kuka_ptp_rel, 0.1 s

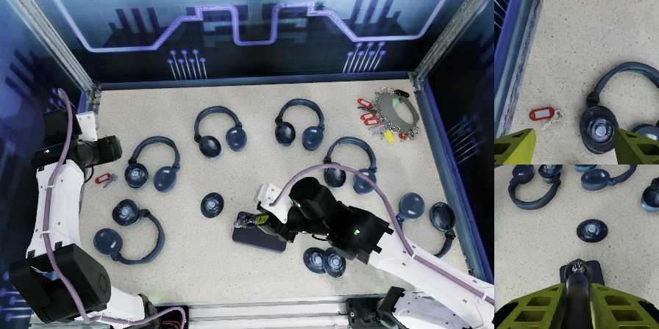R joints 49 76 59 -27 -15 -8, 220 7 199, 26 70 -66, 91 -41 -8, 16. L joints 17 99 84 -43 2 4, 425 427 166, 51 12 -86, 21 -98 -1, 58. Camera 38 42 917, 40 0 -92, -4 -100 -1

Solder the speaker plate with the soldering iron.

R: PTP_REL {A1 0.24, A2 0.73, A3 -0.75, A4 1.55, A5 0.16, A6 0.15}
R: GRIP(0.0)
L: GRIP(58.6)
